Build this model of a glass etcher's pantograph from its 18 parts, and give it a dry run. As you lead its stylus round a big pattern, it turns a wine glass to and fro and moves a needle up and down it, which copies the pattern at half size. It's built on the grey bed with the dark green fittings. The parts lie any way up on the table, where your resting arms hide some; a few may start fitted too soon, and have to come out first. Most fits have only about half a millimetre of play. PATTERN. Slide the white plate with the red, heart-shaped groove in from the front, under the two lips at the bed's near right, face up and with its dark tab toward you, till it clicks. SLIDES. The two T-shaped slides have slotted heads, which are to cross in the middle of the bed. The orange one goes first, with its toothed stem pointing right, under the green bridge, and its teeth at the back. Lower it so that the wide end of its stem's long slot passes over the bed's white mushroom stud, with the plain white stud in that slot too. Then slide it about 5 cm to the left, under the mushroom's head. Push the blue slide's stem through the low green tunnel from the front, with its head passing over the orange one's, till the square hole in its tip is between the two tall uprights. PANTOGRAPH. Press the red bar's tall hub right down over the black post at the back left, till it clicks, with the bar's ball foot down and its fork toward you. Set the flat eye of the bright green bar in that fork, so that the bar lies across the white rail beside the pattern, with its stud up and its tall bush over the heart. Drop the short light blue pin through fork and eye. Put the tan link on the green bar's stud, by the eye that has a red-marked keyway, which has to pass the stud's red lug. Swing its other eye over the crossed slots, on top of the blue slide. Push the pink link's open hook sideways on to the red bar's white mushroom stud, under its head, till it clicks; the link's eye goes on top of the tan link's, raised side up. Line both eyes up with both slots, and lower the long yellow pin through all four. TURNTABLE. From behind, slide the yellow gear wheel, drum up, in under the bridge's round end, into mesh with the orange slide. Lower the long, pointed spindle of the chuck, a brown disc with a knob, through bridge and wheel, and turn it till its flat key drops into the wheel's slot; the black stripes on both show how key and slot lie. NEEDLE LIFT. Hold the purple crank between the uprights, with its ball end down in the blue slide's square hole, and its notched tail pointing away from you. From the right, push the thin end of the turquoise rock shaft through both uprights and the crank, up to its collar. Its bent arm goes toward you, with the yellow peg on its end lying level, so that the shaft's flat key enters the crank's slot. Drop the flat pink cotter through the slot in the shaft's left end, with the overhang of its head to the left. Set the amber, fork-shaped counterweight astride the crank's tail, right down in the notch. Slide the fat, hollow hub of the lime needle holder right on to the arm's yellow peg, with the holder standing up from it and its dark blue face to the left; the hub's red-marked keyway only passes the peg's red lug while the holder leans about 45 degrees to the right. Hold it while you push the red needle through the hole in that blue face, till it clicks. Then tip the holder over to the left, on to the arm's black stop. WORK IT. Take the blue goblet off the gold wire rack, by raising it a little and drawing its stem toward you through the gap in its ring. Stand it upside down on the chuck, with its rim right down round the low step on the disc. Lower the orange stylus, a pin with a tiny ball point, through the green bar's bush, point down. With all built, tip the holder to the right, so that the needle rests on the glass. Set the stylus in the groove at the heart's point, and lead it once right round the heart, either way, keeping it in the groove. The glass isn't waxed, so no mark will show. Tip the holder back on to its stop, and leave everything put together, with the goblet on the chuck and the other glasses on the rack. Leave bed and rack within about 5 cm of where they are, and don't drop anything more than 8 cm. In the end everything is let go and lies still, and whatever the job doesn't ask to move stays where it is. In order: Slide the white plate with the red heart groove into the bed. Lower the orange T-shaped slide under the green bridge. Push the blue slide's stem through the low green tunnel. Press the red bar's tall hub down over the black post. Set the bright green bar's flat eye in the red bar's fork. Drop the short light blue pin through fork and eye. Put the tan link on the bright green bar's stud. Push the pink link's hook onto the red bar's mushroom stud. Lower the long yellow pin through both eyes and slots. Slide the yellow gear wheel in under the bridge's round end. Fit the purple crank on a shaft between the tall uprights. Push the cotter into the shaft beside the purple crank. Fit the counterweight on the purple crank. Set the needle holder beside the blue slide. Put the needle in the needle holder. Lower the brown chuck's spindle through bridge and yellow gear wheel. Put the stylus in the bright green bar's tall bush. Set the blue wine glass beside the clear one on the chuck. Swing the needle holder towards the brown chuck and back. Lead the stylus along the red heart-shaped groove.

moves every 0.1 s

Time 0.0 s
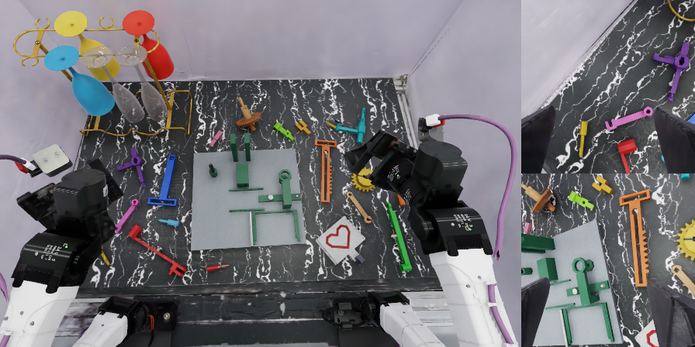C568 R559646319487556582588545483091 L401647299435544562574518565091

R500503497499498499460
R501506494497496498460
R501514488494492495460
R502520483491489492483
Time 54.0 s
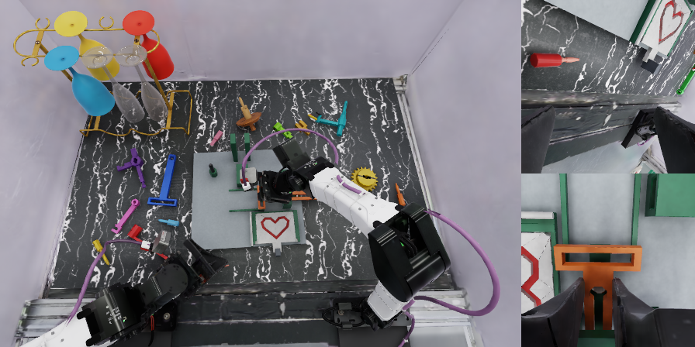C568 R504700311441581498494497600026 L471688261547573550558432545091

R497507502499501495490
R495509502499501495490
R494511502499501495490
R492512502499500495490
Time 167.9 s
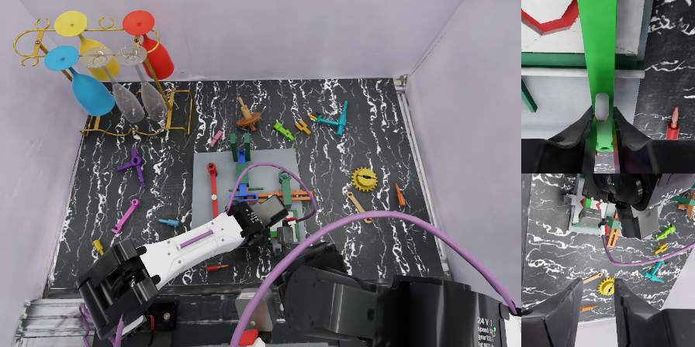C568 R515623259457586528471457586030 L486703282504600504504504400014

R496505504503506499500 L486507489493500507490
R497504507503506499500 L486507489493500506490
R498503507504506499500 L487506489493500506490
R497503507504506499500 L489504491495500504490
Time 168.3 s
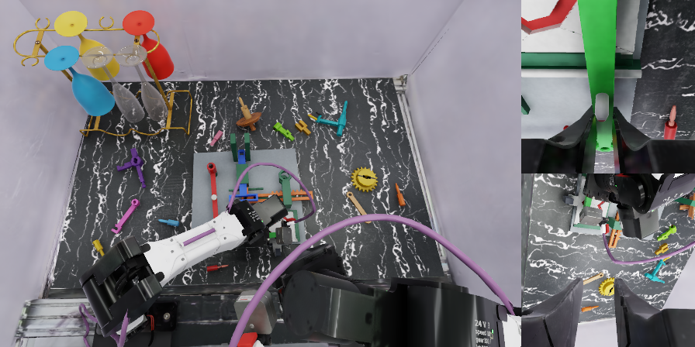C568 R515623259457586528472457586030 L484704281501600501504501400014

R497503507504506499500 L492503493496500503490
R497504507503505499500 L495502496
R497503506502504499500 L497502497
R496502504 L498502499
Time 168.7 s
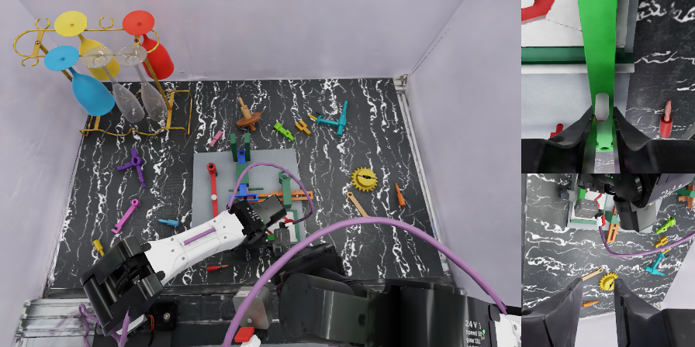C568 R515624260460586532475456586030 L483704280500600498504498400014

R496500502 L499502499
R497500501 L499502500
R498500500 L499501500
L499501500
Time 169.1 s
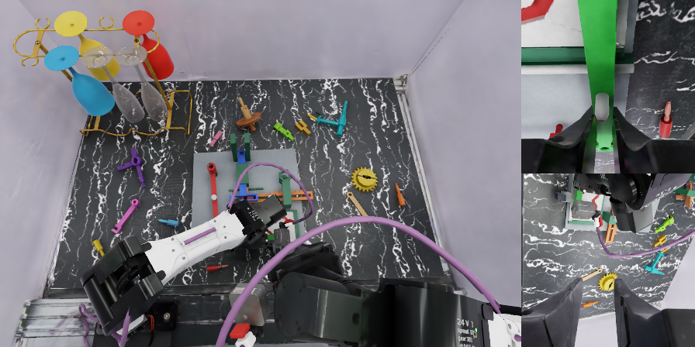C568 R514624260460585534476455586030 L483705280500600498504498400014

hold
hold
R496506486499496498500 L499501502
R491513473499493496500 L499501504
R487518462499491494500 L499501505501499500490
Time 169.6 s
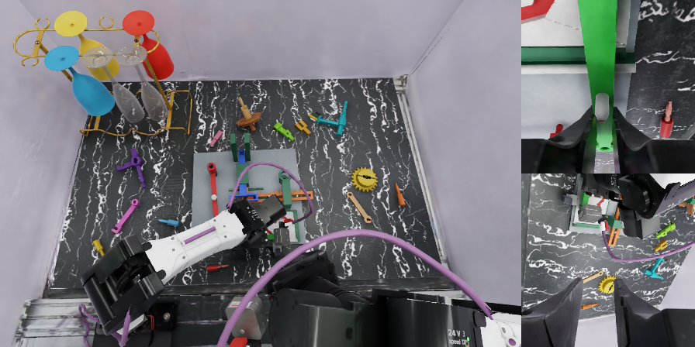C568 R512626255460586530470456584030 L483705280500600497505497400014

R490514471499494496500 L500500505
R492516475501496494500 L500500505
R494520476502496493500 L500500505
R493525470504494490500 L500500504
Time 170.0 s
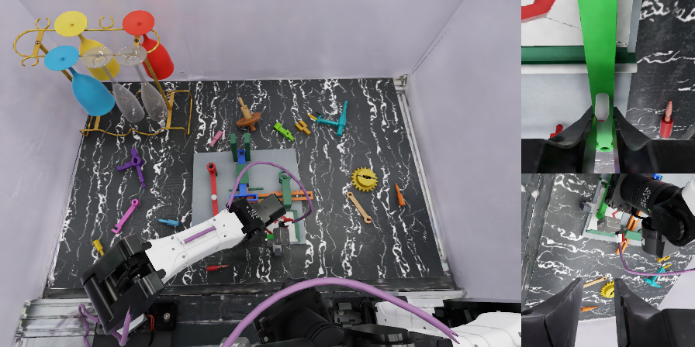C568 R510632245463589527459458581030 L483705280500600497505497400014

R494520476503495492500 L500500504
R495522480505496490500 L500500504
R497525483507495488500 L500500504
R499524485507495488500 L500500504
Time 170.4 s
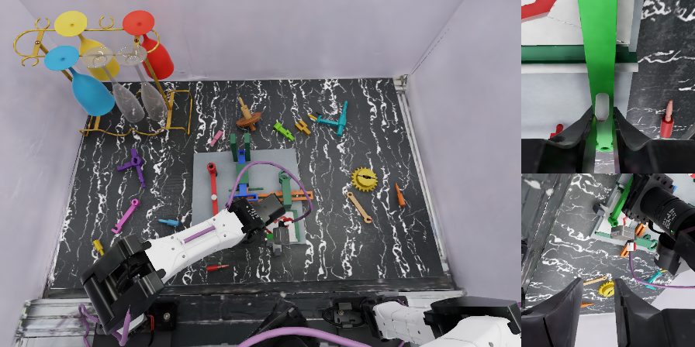C568 R507640237471591528448460576030 L483705280500600497505497400014

R498528485509493485500 L501500504
R498529491511493484500 L501500503
R497531495514491482500 L501500502
R497533498516490480500
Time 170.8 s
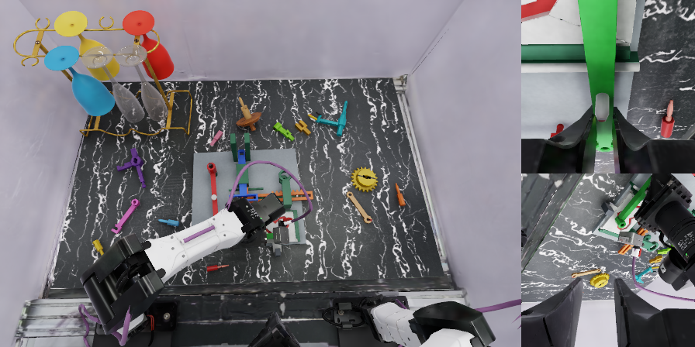C568 R506650232483592535436463567030 L483705280500600497506497400014

R495530505517489479500
R495527509518488479500
R493525514518488478500
R493524517518487477500
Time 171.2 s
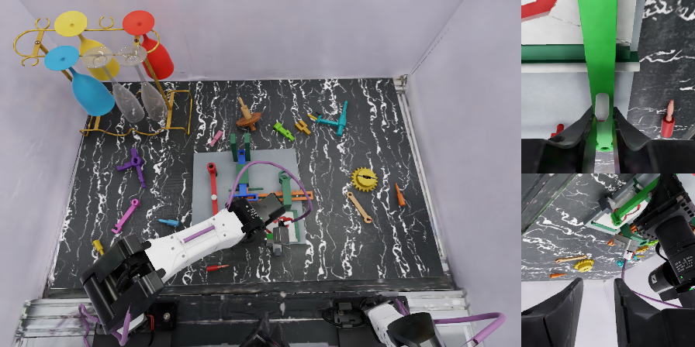C568 R503661233497588547424467556030 L482705280500600497505497400014

R491523520517487476500
R491522523517487475500
R489521527516487474500
R487521530515488473500
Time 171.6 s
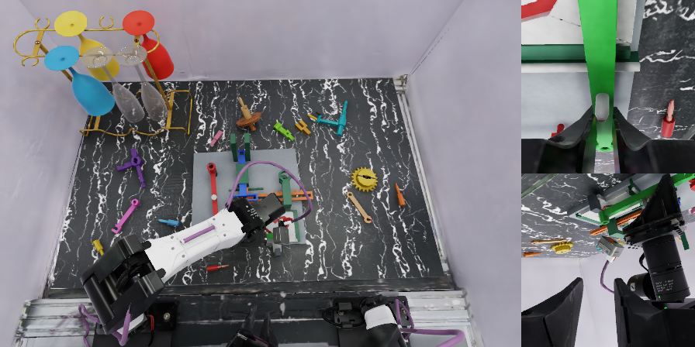C568 R498671236508580559413477543030 L482705280500600497505497400014

R483522531513489477500
R478522528510490482500
R475518522507491488500
R473515519505492492500
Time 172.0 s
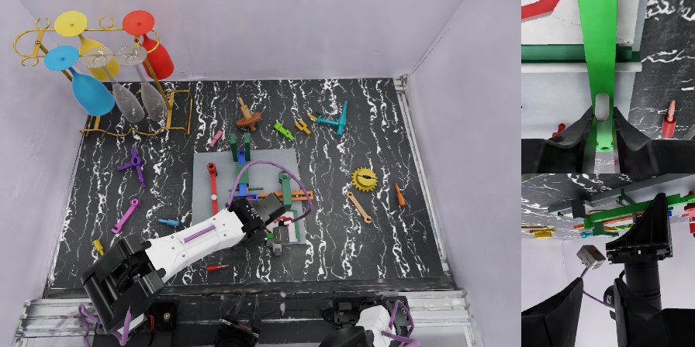C568 R492682243516573566408488536030 L482705281499600498505498400014

R473513517504493494500
R476511517504494495500
R485505514503495495500
R488502512503496495500
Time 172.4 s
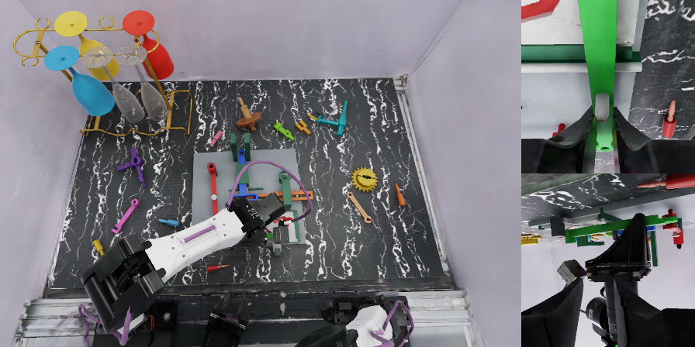C568 R486688245515572568406488533030 L482705281499600498505498400014

R490500511503496495500
R489501511503497495500
R491502511503497495500
R493499511503497495500
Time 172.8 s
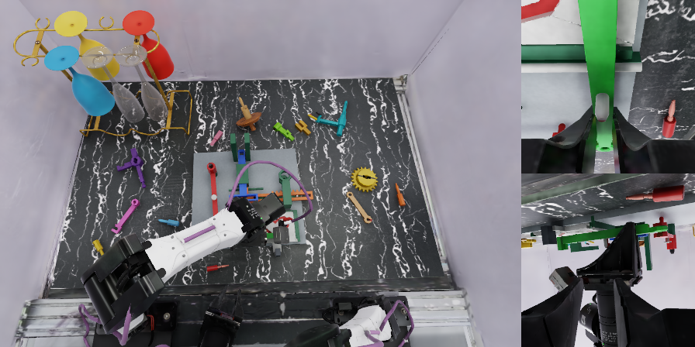C568 R482691247514572568406488532030 L482705281499600498505498400014

R494497510503497495500
R494496510503497495500
R494497510503498495500
R496498510503498495500
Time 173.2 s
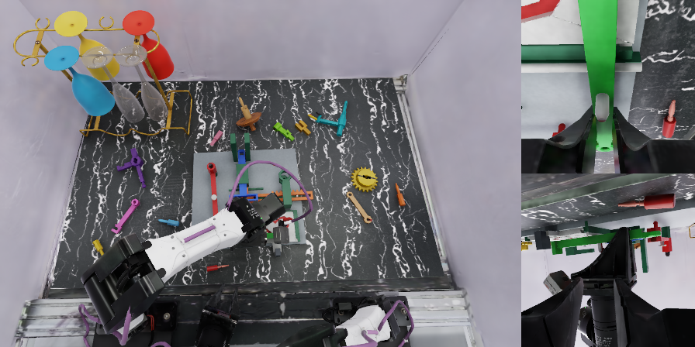C568 R480693247514572568406488531030 L482705281499600498505498400014

R498496509503498495500
R499493508503498495500
R500492507502498495500
R501491507502498495500
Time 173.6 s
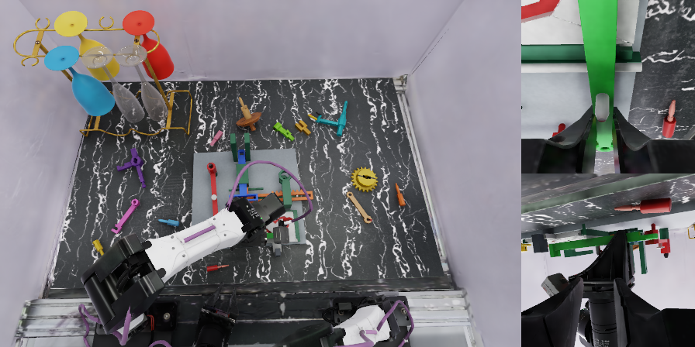C568 R480694248513572569406488531030 L482705281499600498505498400014

R502492507502498494500
R502492507502498494500
R503492507502499495500
R504494505502499495500
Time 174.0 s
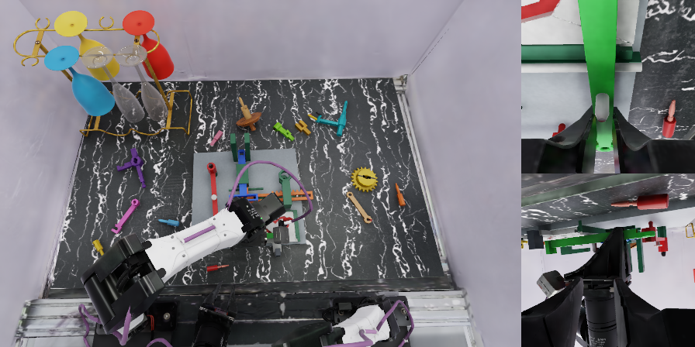C568 R479693249514571569405489530030 L482705281499600498505498400014

R504496503502499496500
R503498501
hold
hold
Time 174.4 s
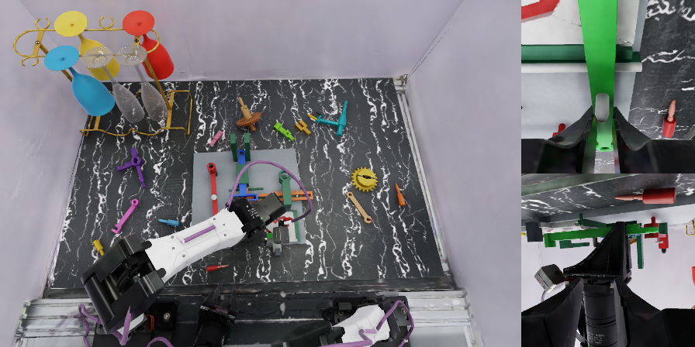C568 R480692250516569570405492529030 L482705281499600498505498400014

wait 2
L500500501
L500500502
L500500503500499500490
L500500505
L500500506500498499490
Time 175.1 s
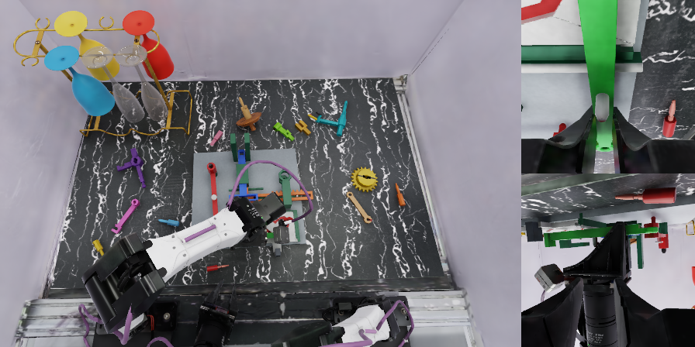C568 R480692250516569571405492529030 L483705281499600498505498400014

L500500507
L500500508
L501500508
L500500508
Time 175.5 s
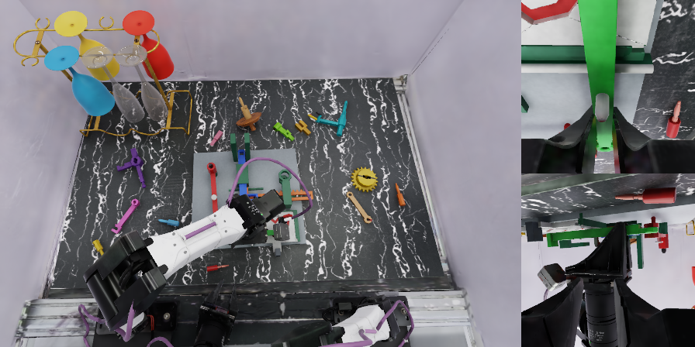C568 R480692250516569571405492529030 L483705283499600498507498400014

L500500508
L500500509
L500500509500501499490
L500500509
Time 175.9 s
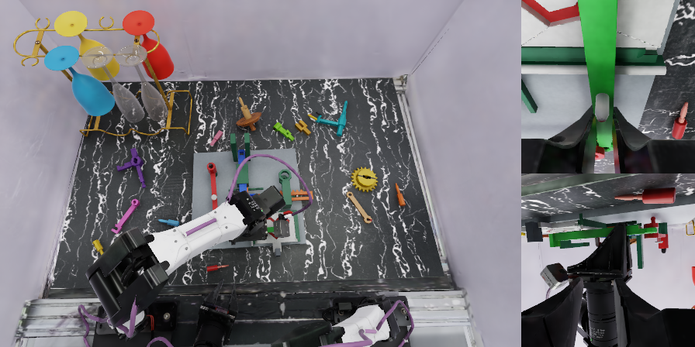C568 R480692250515569570405492529030 L483705285499600498507498400014

L499500508500502500490
L499500508
L499500507
L498500505
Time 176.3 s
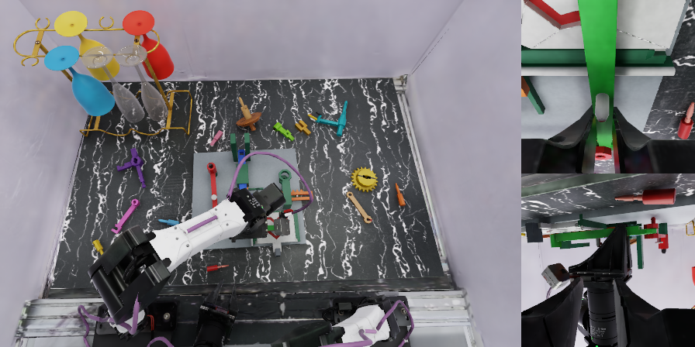C568 R480692250515569570405492529030 L483705286499600498506498400014

L498500504
L498500503
L498500503
L498500503
L498500503
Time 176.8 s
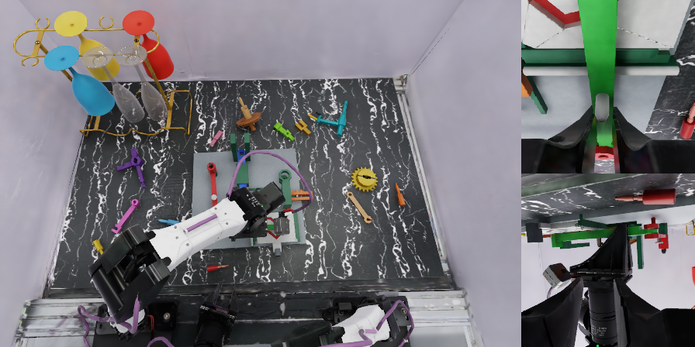C568 R480692250515569571405492529030 L483705287499600498505498400014

hold
hold
hold
hold
L501500499500501500530
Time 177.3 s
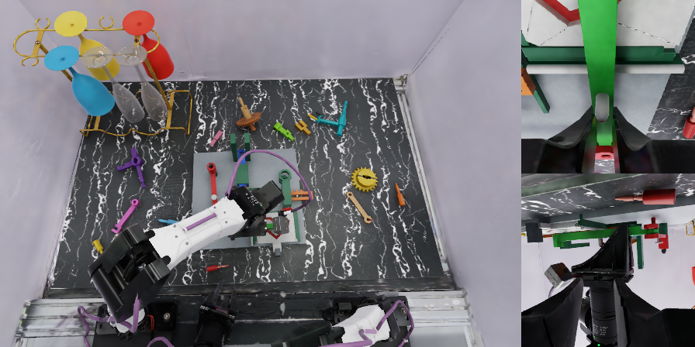C568 R480692250515569571405492529030 L482705287499600498505499400015

L501500499500501500530
L501496499501500498527
L501489499502500496500
L502481498503500494500
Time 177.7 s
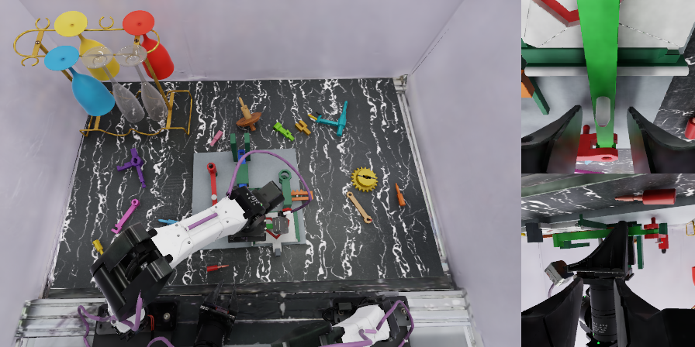C568 R480692250515569571405492529030 L482706288498600499505499400042

L502474498505500492500
L502471498505500492500
L500472497505500492500
L499481496503500495500
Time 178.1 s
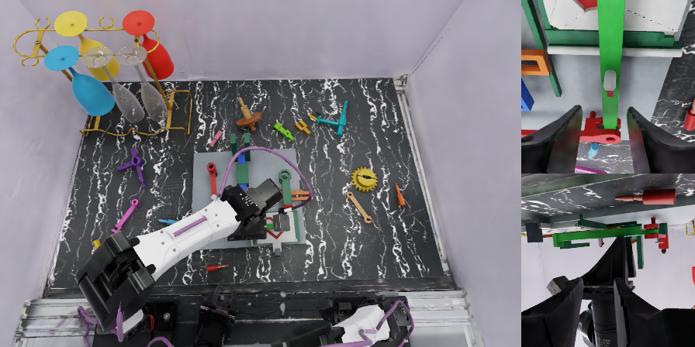C568 R480692250515569571405492529030 L483699289504600504505504400042

L497489494501501497500
L496494494
L496495494
L496495493
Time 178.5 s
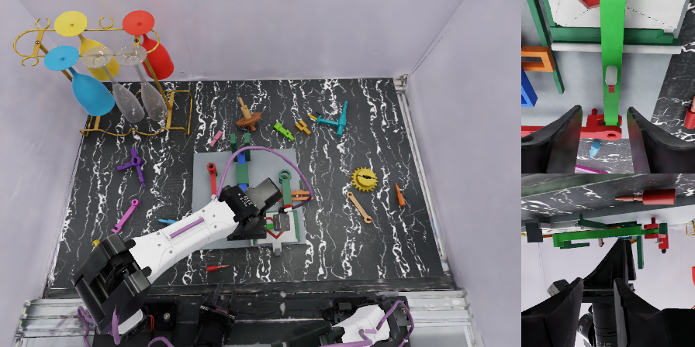C568 R480692250515569571405492529030 L483698289505600504505504400042

L496495493
L498495495
L501495497
L501498498
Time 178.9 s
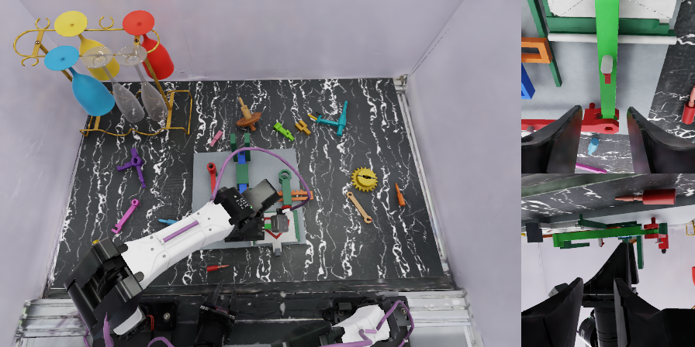C568 R480692250515569571405492529030 L482697288506600505505505400042

L501501497
L501502497
L502501498
hold
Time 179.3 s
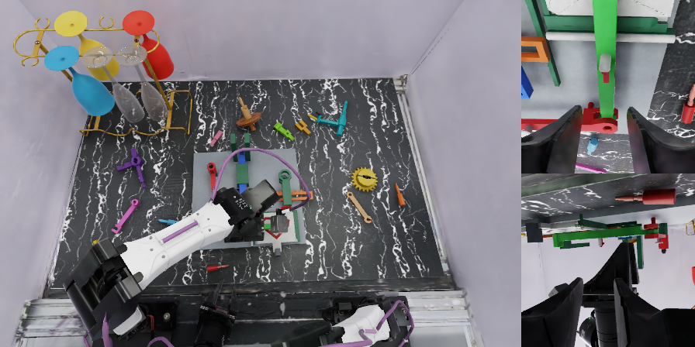C568 R480692250515569571405492529030 L482697287506600505505504400042

hold
R499498500499501502507 L501496500500497500500
R499496501497503504507 L500491500500494500500
R497493502495505509505 L498480501500488500500
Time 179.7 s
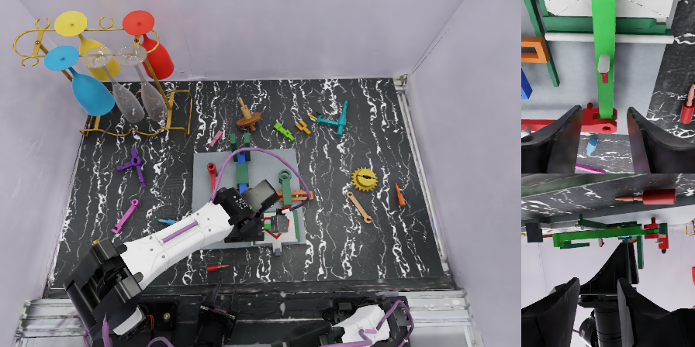C568 R480692250516569570405492529036 L482697287506600504506504400042

R496489502492507513500 L497469502500482499500
R494485504489510518500 L491458504501477499500
R493481504488511521500 L483451506501474499500
R493482503489510520500 L479457505501476500500
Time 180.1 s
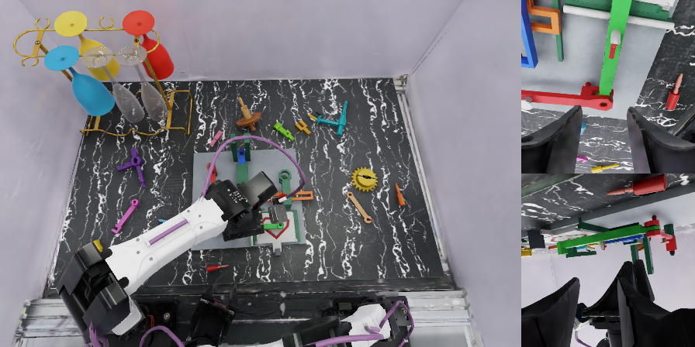C568 R479689252512576564409483538036 L480688288507600505522503403042

R492486502490509518500 L471461505500478501500
R492490501490508517500 L465466504500480502500
R491492502489508517500 L460467506500480502500
R492492502491507515500 L468472506501484501500
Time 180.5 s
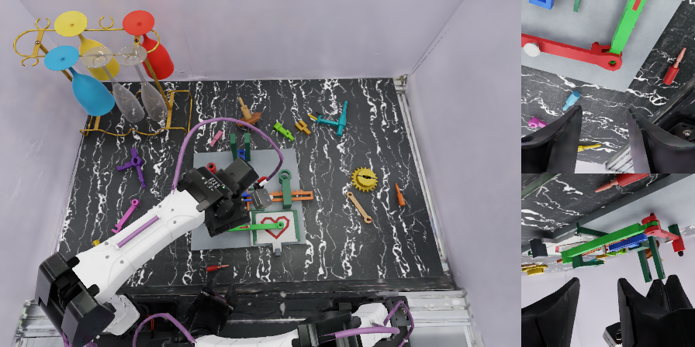C568 R478687254507582557415475546036 L470679289506600505540502408042

R489490503491507516500 L468473506502486501500
R487490504491507517500 L466474506502487501500
R486490505490508518500 L460474508501486501500
R487490504491507516500 L465477508501488501500
